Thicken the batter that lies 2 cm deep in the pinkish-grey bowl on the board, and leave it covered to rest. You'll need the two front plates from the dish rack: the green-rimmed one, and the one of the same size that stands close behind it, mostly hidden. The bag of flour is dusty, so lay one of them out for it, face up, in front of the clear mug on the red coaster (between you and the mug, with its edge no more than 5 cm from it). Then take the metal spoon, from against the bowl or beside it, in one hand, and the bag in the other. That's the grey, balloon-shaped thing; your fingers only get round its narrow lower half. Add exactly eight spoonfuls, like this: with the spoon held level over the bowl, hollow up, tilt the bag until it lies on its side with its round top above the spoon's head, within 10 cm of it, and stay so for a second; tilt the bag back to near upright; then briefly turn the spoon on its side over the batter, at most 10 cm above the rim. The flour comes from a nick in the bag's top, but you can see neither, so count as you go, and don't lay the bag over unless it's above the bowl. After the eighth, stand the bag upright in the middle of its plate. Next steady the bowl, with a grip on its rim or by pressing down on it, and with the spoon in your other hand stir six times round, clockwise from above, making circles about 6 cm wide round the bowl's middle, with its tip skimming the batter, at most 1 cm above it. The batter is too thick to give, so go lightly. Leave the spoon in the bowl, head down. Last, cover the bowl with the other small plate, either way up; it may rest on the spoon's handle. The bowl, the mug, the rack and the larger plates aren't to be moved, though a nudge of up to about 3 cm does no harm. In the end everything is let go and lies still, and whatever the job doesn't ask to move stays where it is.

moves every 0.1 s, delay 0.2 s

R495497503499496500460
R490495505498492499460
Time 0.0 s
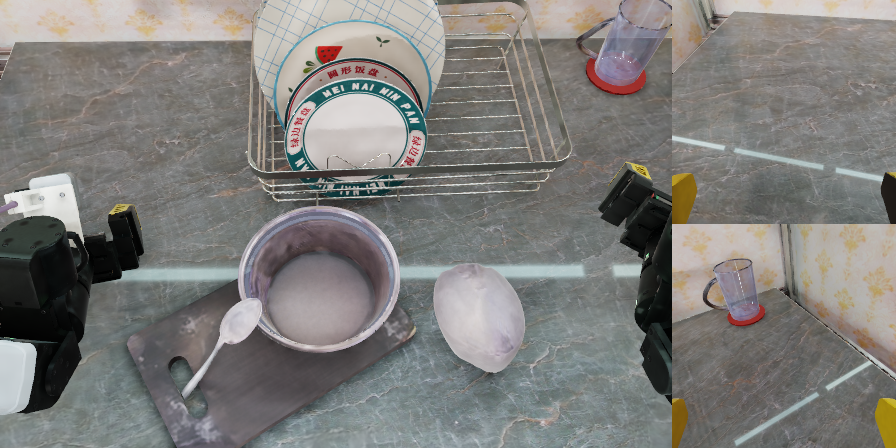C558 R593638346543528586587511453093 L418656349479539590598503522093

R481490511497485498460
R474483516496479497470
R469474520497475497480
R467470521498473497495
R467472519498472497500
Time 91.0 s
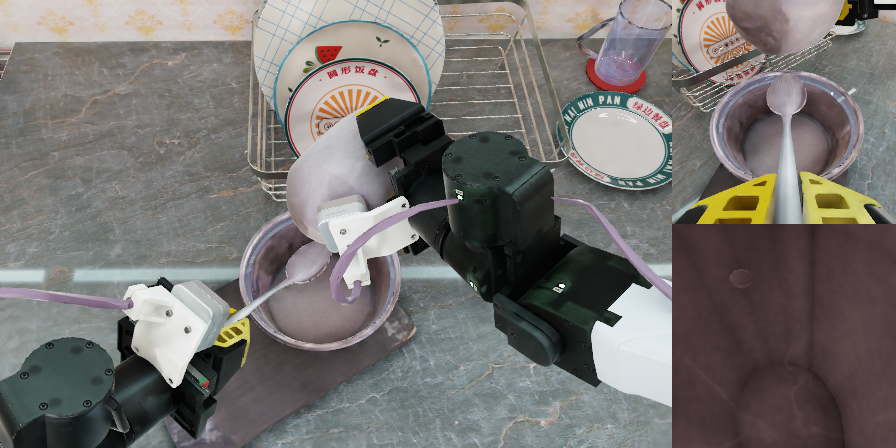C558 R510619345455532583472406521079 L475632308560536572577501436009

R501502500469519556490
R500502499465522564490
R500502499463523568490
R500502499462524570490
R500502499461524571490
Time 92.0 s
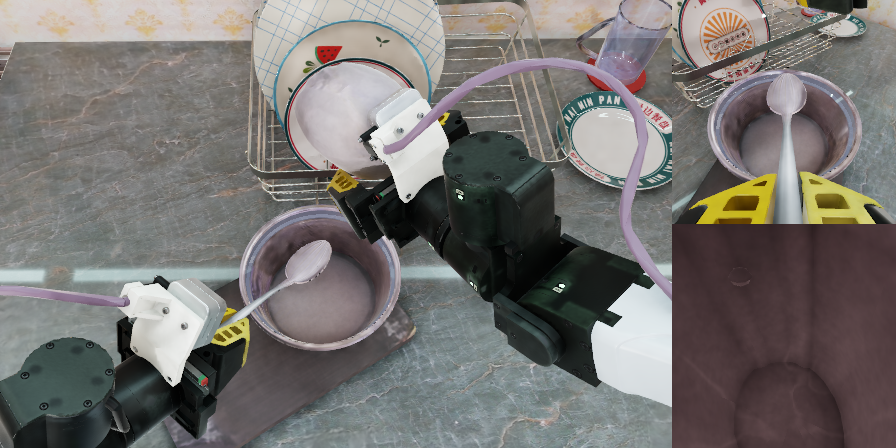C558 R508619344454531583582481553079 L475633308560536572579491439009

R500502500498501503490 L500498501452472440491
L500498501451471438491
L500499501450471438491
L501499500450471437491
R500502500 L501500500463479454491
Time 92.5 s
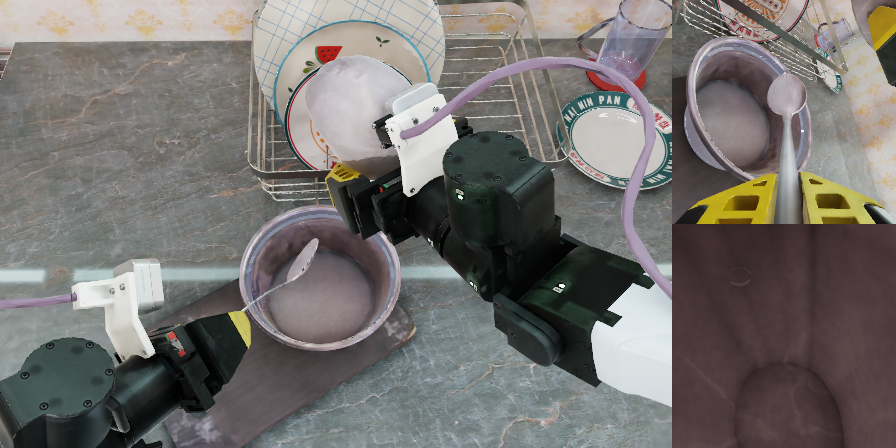C558 R508618344454531583586493551079 L475634307559536572560421490009

L501500500477487471491
L500500501489494485491
L500500501495497493491
L500500500498499496491
hold
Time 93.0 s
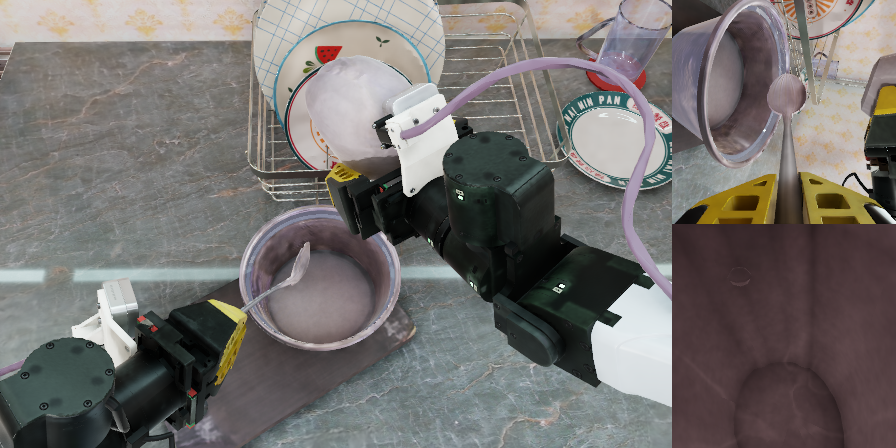C558 R508619344454531583586493551079 L476635306558536573518407532009

L501500500515509516491
L501500500529517535491
L501500500541524549491
L501500500548528557491
L500499500551530561491
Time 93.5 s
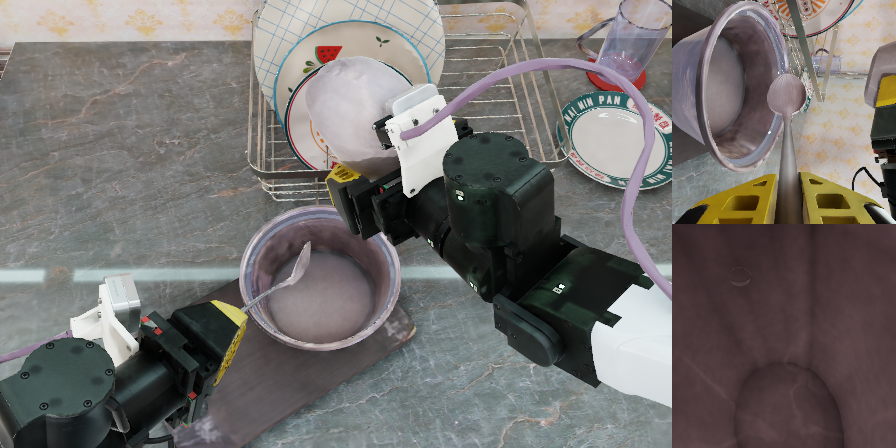C558 R508619344454531583586493551079 L476635306559536573532407519009

L501499500553531563491
L500499500554531564491
L500499501554531564491
R500501500510493481490 L500499501540523547491
R500501500521487461490 L501500501526515530491
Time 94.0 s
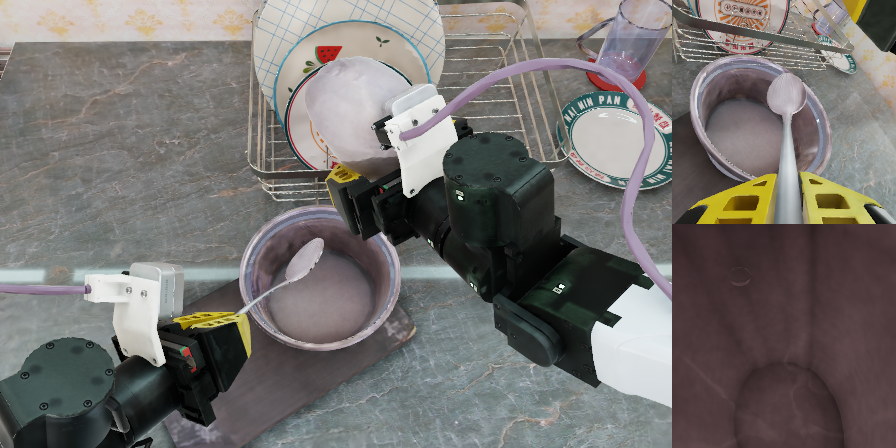C558 R508619344454531583586492551079 L475633307560536572579458456009

R500501500529481445490 L501499500514508516491
R500501500534478437490 L501499500508505509491
R500500500536477433490 L501499500506503505491
R500501499537477432490 L501499500504502504491
R500500499537476431490 L501499500503501502491
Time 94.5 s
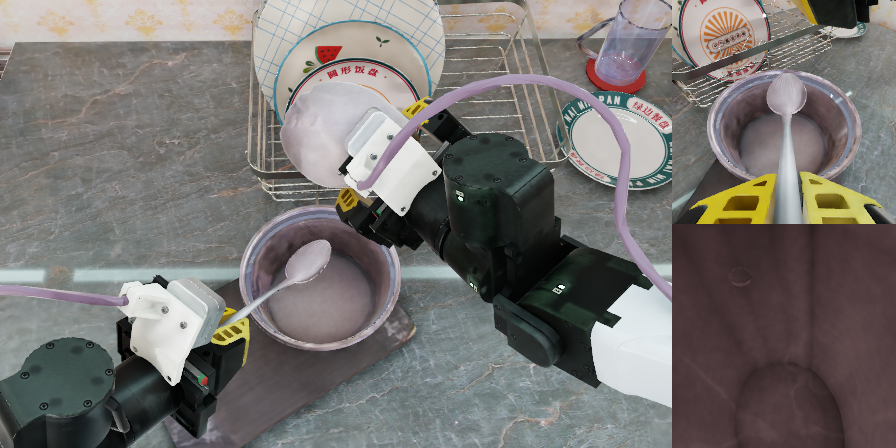C558 R509619344454532583558440555079 L475633308560536572578496437009

R500500500537476431490
R500499500527483450490
R499499500516490470490
R499500500507495485490
R500499500503498493490
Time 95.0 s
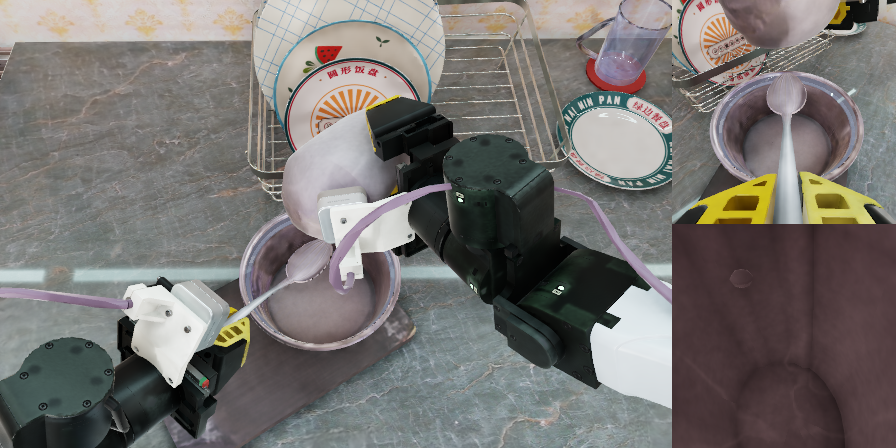C558 R510620345455532583482405527079 L475632308560536572577500436009

R500500500501499497490
L499502500
L499502500
L499502500
L499502500
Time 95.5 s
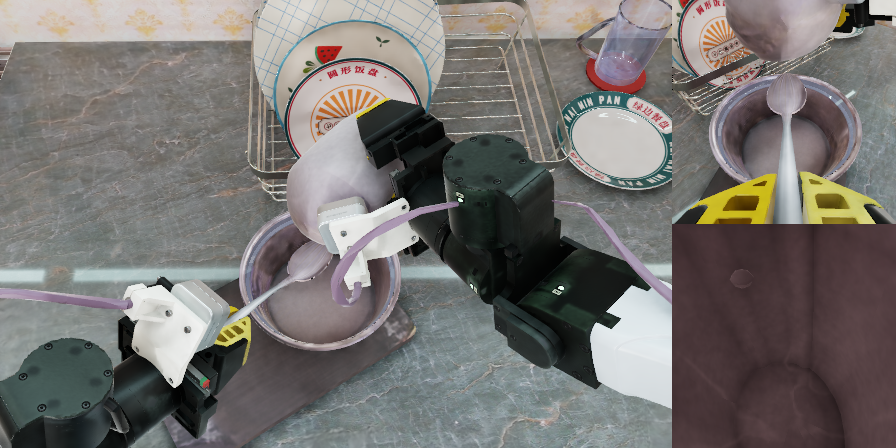C558 R510620345455532583472406520079 L475632308560535572576500436009

L499502500
hold
hold
hold
hold
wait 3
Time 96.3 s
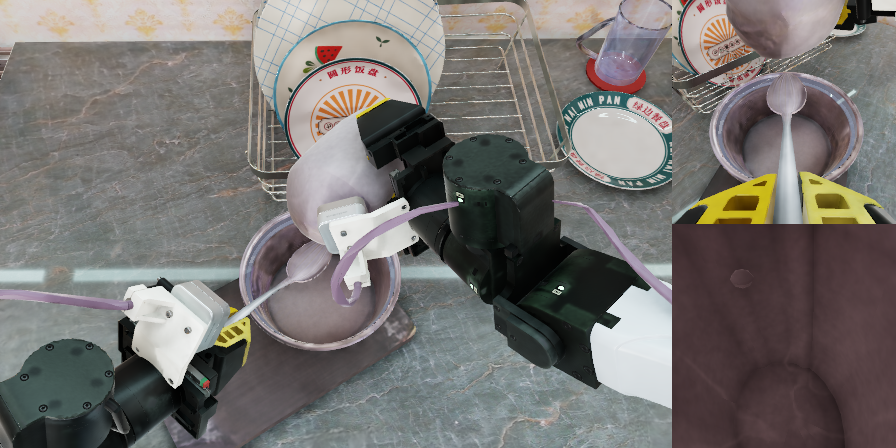C558 R510620345455532583472406521079 L475632308560535572577501436009

R500499500489507520490
R500499500479514539490
R500498500471519555490
R500497501467522563490
R500497501464524567490
